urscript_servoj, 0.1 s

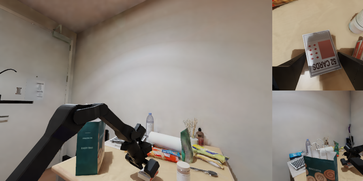R joints -12 125 89 -21 11 13, 512 -142 46, 47 -30 -83, -49 -87 4, 67. Camera -38 -298 387, 92 37 10, 37 -93 3
servoj([-0.2061, 2.1899, 1.5510, -0.3727, 0.1989, 0.2347])
rq_move(57)

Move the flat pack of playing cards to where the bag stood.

servoj([-0.2041, 2.1918, 1.5454, -0.3621, 0.2044, 0.2419])
rq_move(179)
